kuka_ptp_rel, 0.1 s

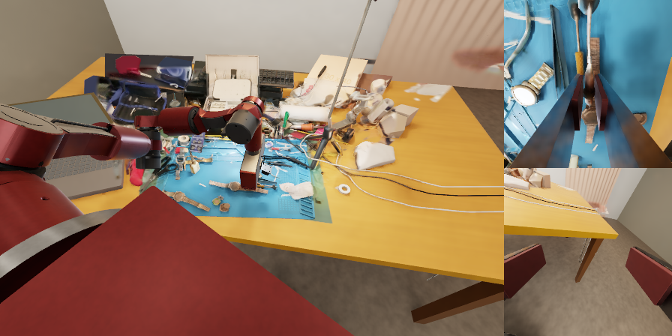R joints 74 -67 -79 -127 18 43 -8, 428 -425 89, 94 -1 -33, 9 -95 29, 92. L joints -128 -64 153 -117 -46 106 -8, 470 314 40, 4 -1 -100, -90 -44 -3, 11. Torso joints 502. Base. Head 37 49. Camera 81 35 656, 53 39 -75, 60 -80 0

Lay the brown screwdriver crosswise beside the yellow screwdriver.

L: PTP_REL {A1 -0.15, A2 0.89, A3 1.41, A4 -0.99, A5 -0.80, A6 -0.59, A7 -2.09}
L: GRIP(0.0)
